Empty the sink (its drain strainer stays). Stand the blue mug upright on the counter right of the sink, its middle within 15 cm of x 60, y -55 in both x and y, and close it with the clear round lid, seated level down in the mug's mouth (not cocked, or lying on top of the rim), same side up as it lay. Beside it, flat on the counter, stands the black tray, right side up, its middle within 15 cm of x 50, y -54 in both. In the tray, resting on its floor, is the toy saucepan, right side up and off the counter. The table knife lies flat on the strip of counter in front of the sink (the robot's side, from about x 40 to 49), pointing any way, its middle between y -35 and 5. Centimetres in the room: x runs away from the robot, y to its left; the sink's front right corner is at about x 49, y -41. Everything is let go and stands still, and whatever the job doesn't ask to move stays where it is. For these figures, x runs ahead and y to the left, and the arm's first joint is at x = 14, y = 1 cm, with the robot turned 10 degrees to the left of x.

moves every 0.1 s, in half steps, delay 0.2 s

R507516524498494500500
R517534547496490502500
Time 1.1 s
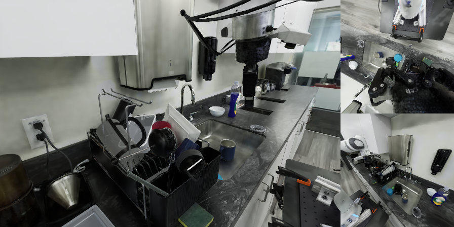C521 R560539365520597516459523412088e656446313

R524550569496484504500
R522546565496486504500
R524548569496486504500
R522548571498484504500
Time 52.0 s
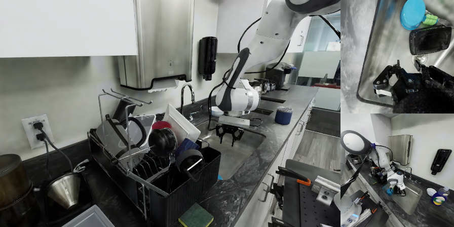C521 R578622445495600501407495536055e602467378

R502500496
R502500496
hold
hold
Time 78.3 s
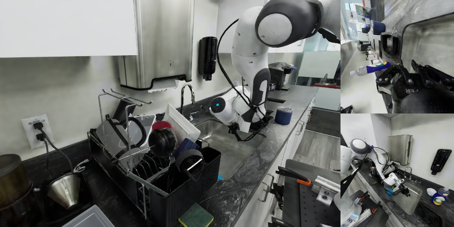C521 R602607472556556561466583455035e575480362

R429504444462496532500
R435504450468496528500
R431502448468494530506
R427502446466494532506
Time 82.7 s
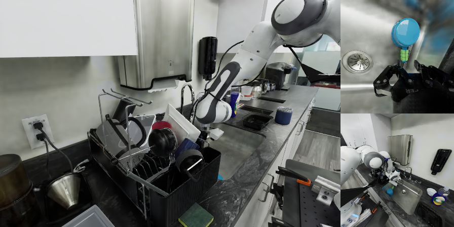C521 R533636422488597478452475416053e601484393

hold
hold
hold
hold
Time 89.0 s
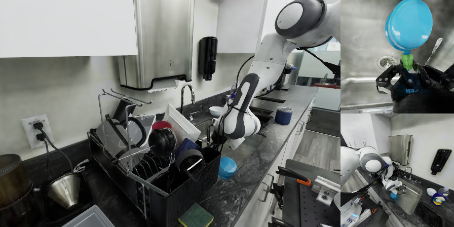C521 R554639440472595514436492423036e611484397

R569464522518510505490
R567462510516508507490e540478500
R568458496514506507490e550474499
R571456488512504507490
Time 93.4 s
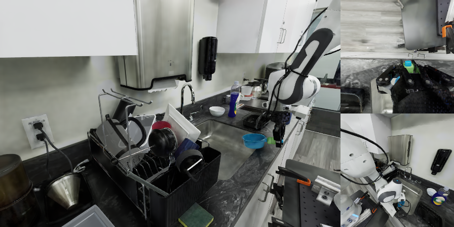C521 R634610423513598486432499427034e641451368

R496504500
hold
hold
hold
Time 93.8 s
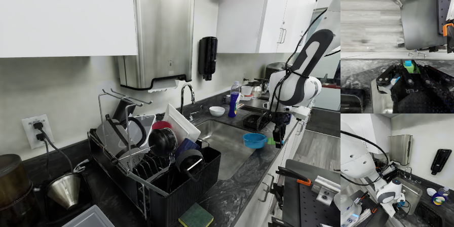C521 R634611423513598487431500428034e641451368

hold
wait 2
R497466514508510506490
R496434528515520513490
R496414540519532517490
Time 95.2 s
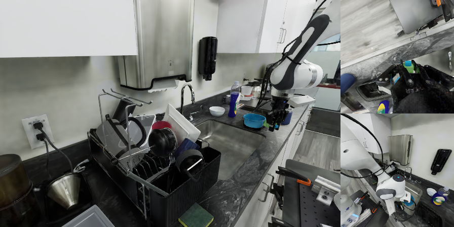C521 R632597438501600501410501457034e639447359

R501500584494554502490
R501500584494554502490
R501498586494554500490
R501498586494552500490
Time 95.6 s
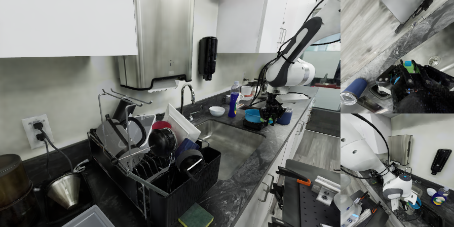C521 R632596451500600503401500488034e641450365

R499498586492552500490
R499498586492554500490
R501496586494554500490
R501496586494554500490
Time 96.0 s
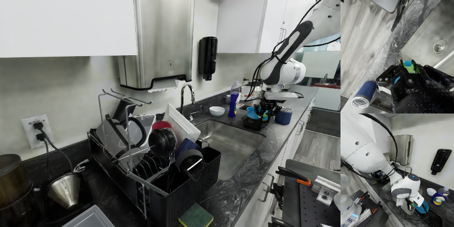C521 R632596463500600503401499515034e641454373

R499496584494554500490
R499496584494554500490
R496496580494550502490
R495496560494538502490
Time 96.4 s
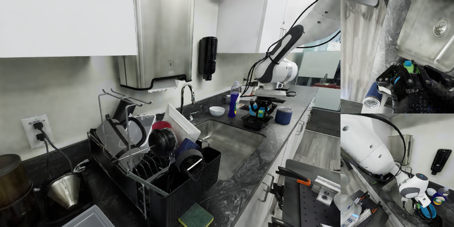C521 R632595475501600503409499541034e641459380

R495498552492534502490
R494498544492530504490
R494496540492528504490
R492494537494526504490
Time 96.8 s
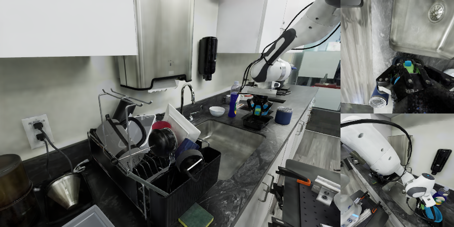C521 R633596484502600503419500559034e640463385

R493494524494518504490
R491498515494512504490
R492502508494510504490
R492506506492510504490
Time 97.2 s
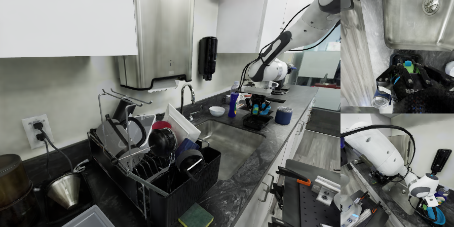C521 R633596490502600503426499567034e640466388

R492508506494508504490
R492510506494508504490
R492504504494506504490
R494500504494506504490
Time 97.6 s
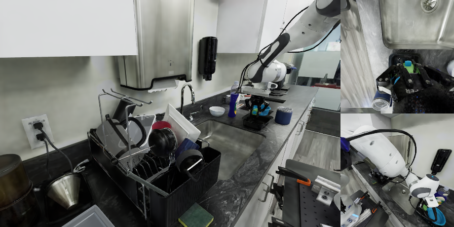C521 R633598491502600502428499569034e639468390

R494494502494504504490
R494492502494504504490
R492490500494504504490
R492490498494502504490
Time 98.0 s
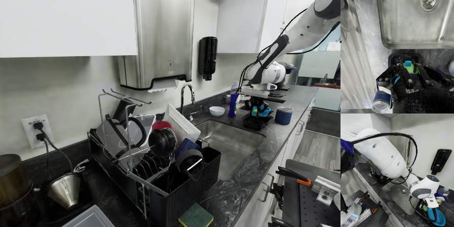C521 R633600491501600502429500570034e639469391

R494492498
R496494498
hold
hold
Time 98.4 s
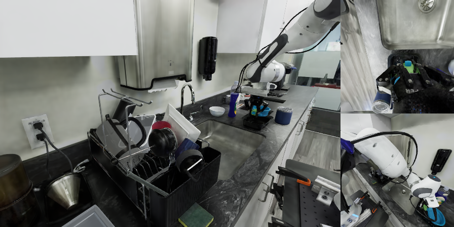C521 R632599492500600500430500572034e639469391

hold
hold
hold
hold
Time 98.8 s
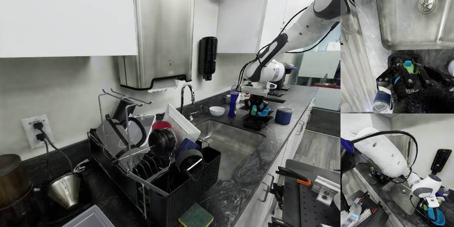C521 R632599491500600499430500571034e639469391

hold
R500520500
R500540500
R502554502
R502560506
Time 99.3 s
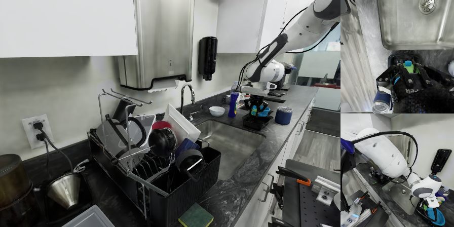C521 R632599491500600499430501571034e639470392

R501546512
R501538516506500500490
R501532518506500498490
R501524518506500498490
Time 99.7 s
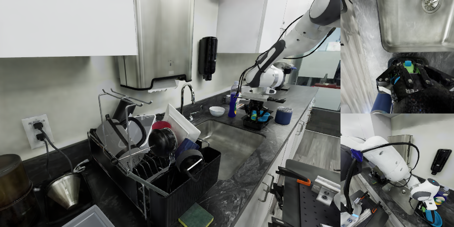C521 R632607490499600497430502571034e639473394

R501524516506500498490
R503524514506500500490
R503520514506500500490
R503520514506500500490
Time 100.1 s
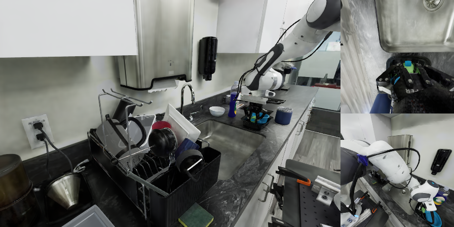C521 R632611490500600497430502571034e639476396

R503518514506500500490
R501520512506500500490
R501520512506500500490
R501516510506500500490
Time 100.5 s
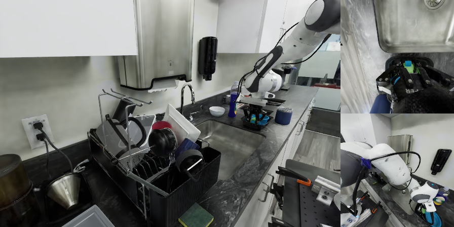C521 R632613491500600497430502571034e639477397

R501514510
R500512508
R500512508
R500512508
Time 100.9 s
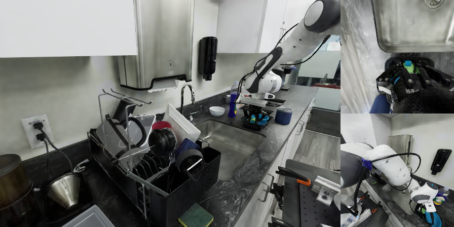C521 R632614491499600498430501571034e639478398

R500512508
R500510506
R500508502
R502506500
R502504498
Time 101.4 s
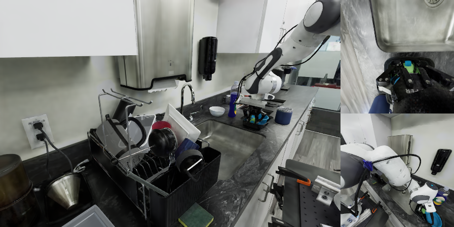C521 R632615492499600499430500571034e639478398

R502502498
hold
hold
R502502496500500498515
R502502496500500498515
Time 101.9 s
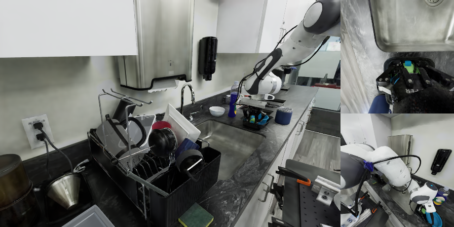C521 R632616492499600500430500571034e639479398

R500500496500502500515
R500498498500502500510
R498494500
R498490500
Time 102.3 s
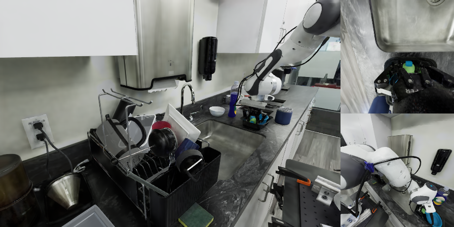C521 R633617492500600500429500571048e639479399

R498490500
R498490500
R498490500
R498490498
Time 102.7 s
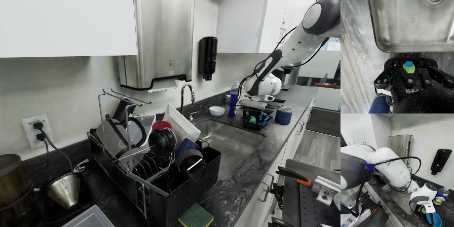C521 R633617492500600500430500571049e639479399

R500492498
R500496496
R500464494
R500432494
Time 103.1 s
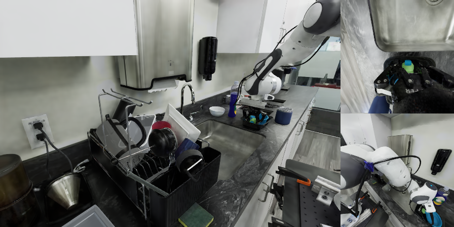C521 R632616493500600501430500571049e639478398

R497404490
R493388484496498500500
R474406467496488504500
R453430453494478506500
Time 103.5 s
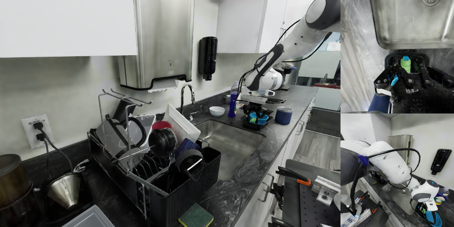C521 R633610494500600502430499571049e639476396

R434466438494468508500
R424492430495460510500
R432506436495464512500
R431510440497462512500
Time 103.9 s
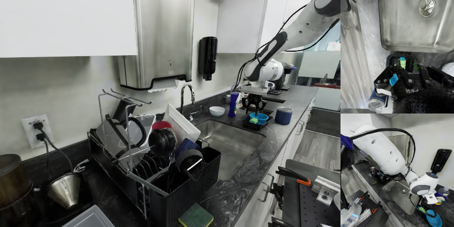C521 R626597490500600501423499564049e638467389

R429508446499460514500
R437506453501464514500
R433504452501462514500
R431504450503460514500
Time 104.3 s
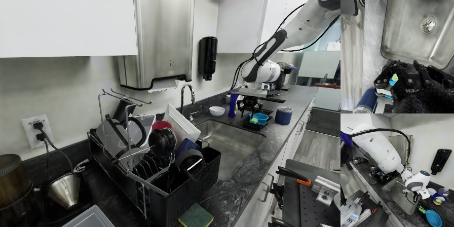C521 R616598481496600498413498549049e636465387

R437502455503464514500
R433504454503464514500
R431504452501462514500
R438502457501464514500
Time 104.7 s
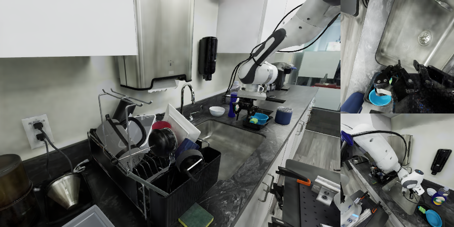C521 R605600473493600496405494532049e635463385

R434502458503464514500
R429502456503462514500
R438502461503466514500
R434502458503464514500
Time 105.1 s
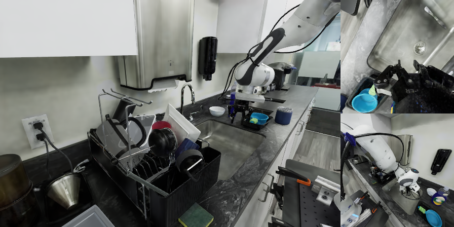C521 R596601467490599494402491517049e634462384

R430502458503462514500
R436500464501464514500
R432502462501464514500
R430504460501462514500
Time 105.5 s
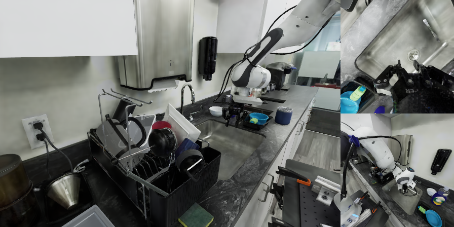C521 R585603458487599491401486496049e633461383

R436506466501466514500
R430512464501466514500
R426518464503466514500
R430522472503470514500
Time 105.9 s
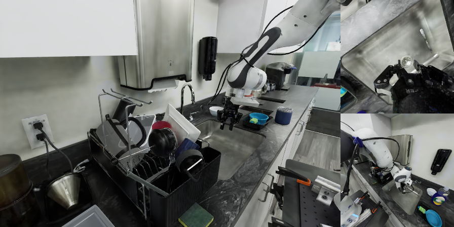C521 R576603450485598488404483478049e632461383

R426528470501470514500
R424534468501468514500
R433532476501472512500
R431540476503472512500e478532531
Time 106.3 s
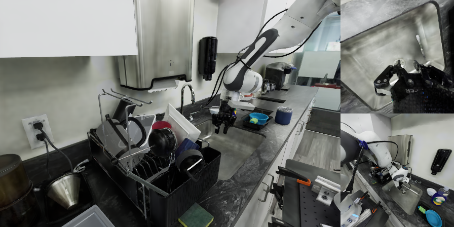C521 R566605443483597485409479464049e630462384

R427544476503472512500
R433540482503476512500
R433548482503476510500
R431554484503476510500
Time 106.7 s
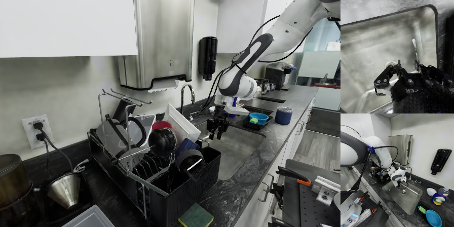C521 R557610436482597482415475453049e627465387

R437552489503480510500
R433558490503480510500
R433564490503480510500
R438562493502482508500
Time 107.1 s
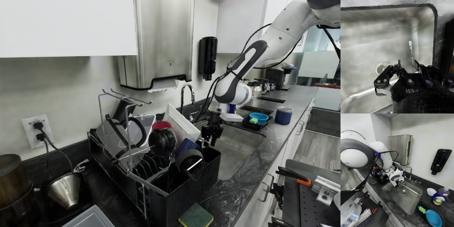C521 R550616430481596480421473445049e623469390

R433568492502482508500
R434568494502482508500
R438564495502484508500
R452550505502488508500
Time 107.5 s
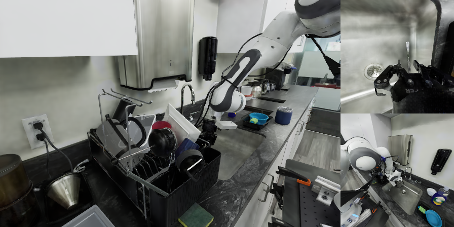C521 R541624424481596478427472437049e618476394

R458544508502490508500
R463540512502490506500
R465536514502492506500
R465534512502492506500
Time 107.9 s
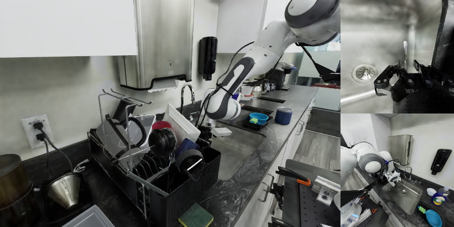C521 R535630420481595477432470434049e614481396

R469532512504492506500
R473530514504494506500
R475528515504494506500
R475526515502494506500
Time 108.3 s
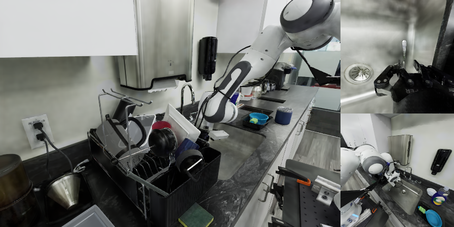C521 R532633418481595476434470431049e612484398

R475526515502494504500
R479522517502496504500
R483520517502496504500
R485516519
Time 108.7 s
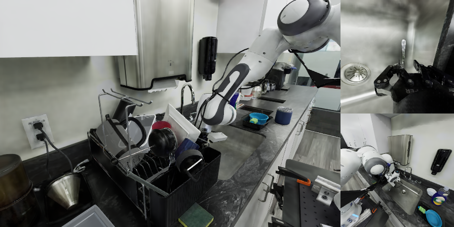C521 R530635417481595476435469430049e610486398

R489514521
R489512521
R489512521
R491512517
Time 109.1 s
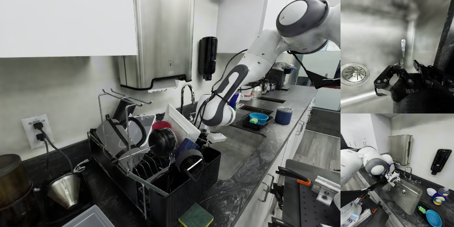C521 R530636417481595476436469430049e610487398

R493510510
R494506506
R496502502
hold
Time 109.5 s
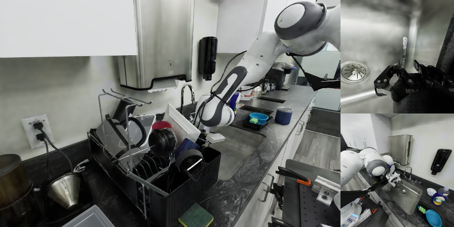C521 R529638420480595476437469429049e609489399

hold
R502496500
R504496500
R504496500
R504496500
R504496500
R504496500
R502496498
R502496498
R502496498
R502496498
R502498498
R504498498
R504498496
R504500496
R502500498
hold
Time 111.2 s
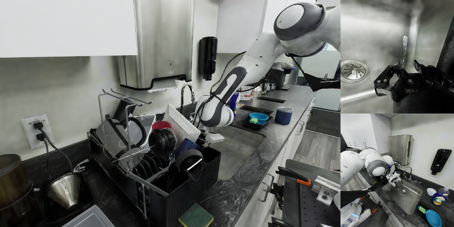C521 R528638420479595476437469429049e609489399

hold
hold
R494512494496502504485
R485522487492502506485
R479534481491500511473
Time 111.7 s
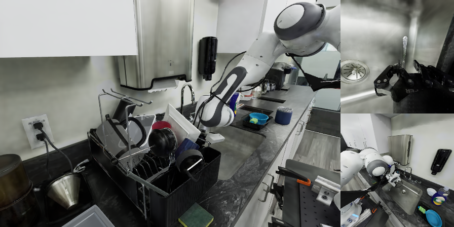C521 R528638420480595476437469429048e609490399

R469542476487500513482
R460548474485500517470
R455548478483502517477
R453546483485502517482
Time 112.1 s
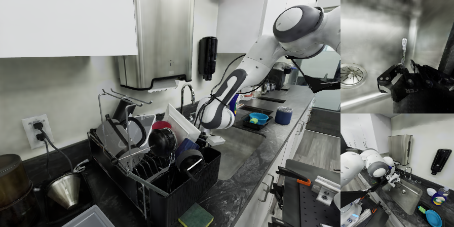C521 R529640417479594474438467429028e609491400

R453544485489502515491
R453542485491502513500
R455538486493502510500
R459528490494502508500
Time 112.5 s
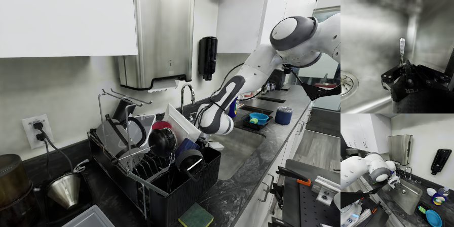C521 R526646413475592469439460431000e610499404

R464526494496502508500
R468526496496502506500
R470522500498502506500
R474522501498502506500
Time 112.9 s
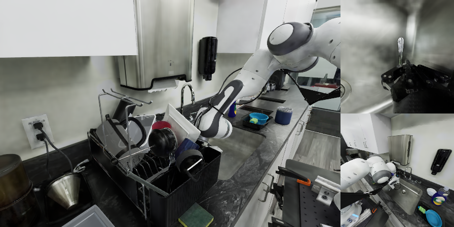C521 R523650411474591468440458432000e610502404

R476524503
R480526503
R480528503
R480528503
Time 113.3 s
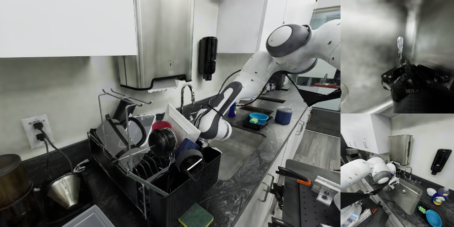C521 R522651411473591468440458432000e609504405

R482530505
R482526505
R484522507
R484520507
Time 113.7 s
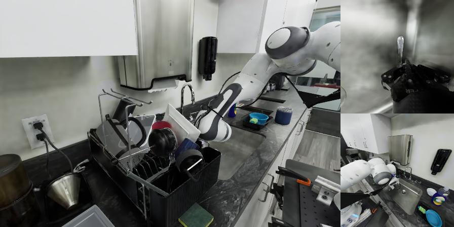C521 R522652410472590468440457432000e609505405

R484518507
R484516505
R484516505
R486516503
